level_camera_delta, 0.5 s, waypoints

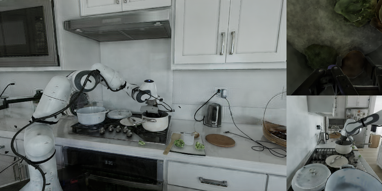R 91 391 1131, 15 94 30, -90 1 44, 40. Camera 476, 0 16 99, 100 1 0

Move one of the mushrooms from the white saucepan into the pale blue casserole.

R490499498492456507501
